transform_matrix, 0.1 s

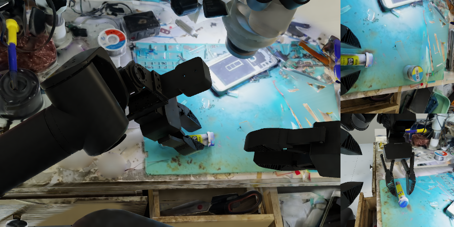R 437 -114 163, 1 84 -54, 13 -54 -83, 44. L 510 -21 27, 25 -61 -75, -93 -38 0, 36. Camera 0 10 872, 54 3 -84, 26 -96 14
right matrix: 0.991 0.133 0.007 0.437 0.066 -0.541 0.839 -0.114 0.115 -0.831 -0.545 0.163; gripper: 0.044
left matrix: 0.287 -0.926 0.245 0.510 -0.696 -0.378 -0.611 -0.021 0.659 0.005 -0.752 0.027; gripper: 0.036

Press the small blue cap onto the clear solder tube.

right matrix: 0.991 0.133 0.008 0.437 0.066 -0.541 0.839 -0.113 0.116 -0.831 -0.545 0.163; gripper: 0.043
left matrix: 0.288 -0.926 0.244 0.507 -0.696 -0.377 -0.611 -0.019 0.658 0.006 -0.753 0.048; gripper: 0.046
